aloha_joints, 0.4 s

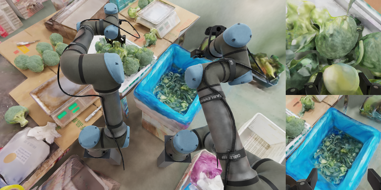R joints -73 -54 -110 -78 83 14, 377 -314 435, 50 0 -87, 1 -100 1, 87. L joints -84 -113 -84 -68 91 2, 680 192 197, 12 1 -99, 6 -100 -1, 64. Camera -195 -26 1051, 48 1 -88, 4 -100 1
[-1.463, -1.971, -1.462, -1.178, 1.590, 0.042, 0.73, -1.277, -0.949, -1.925, -1.357, 1.443, 0.245, 1.00]

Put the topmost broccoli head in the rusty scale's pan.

[-1.455, -1.767, -1.760, -0.759, 1.579, 0.014, 0.28, -1.277, -0.949, -1.925, -1.357, 1.443, 0.245, 1.00]
